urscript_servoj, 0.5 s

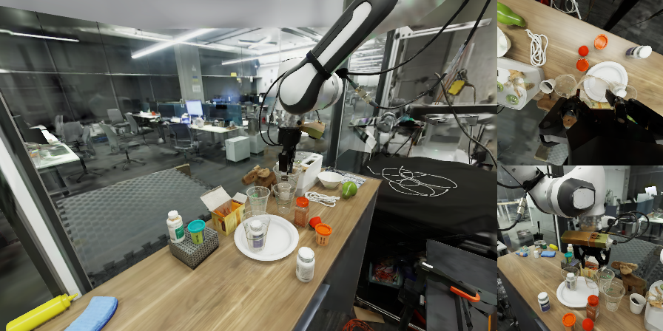R joints -19 22 10 -115 -6 137 -26, 603 -102 211, 2 -1 -100, -32 95 -1, 58. Camera 286 427 488, 64 -68 -37, -74 -67 -4
servoj([-0.3374, 0.3789, 0.1771, -2.0011, -0.0998, 2.3961, -0.4484])
rq_move(75)

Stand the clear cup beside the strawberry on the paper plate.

servoj([-0.2465, 0.5774, 0.1579, -1.9374, -0.1464, 2.5015, -0.2771])
